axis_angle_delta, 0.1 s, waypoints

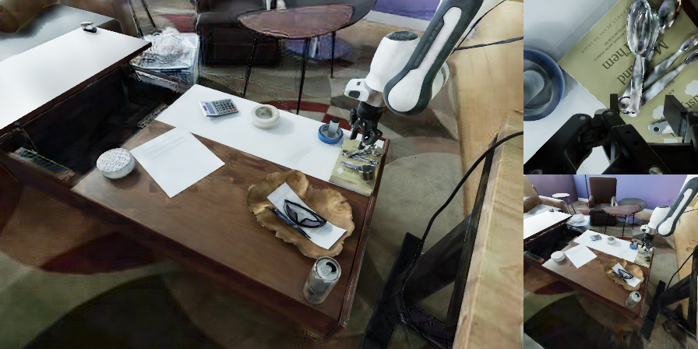R 453 -230 92, 1 -1 -100, -82 57 -1, 47. Camera 327 507 696, 37 -53 -76, -80 -60 3

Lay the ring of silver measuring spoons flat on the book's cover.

position: -2.1 0.9 7.6; rotation: 0.48 0.88 -0.04 0.7; gripper: 7.5
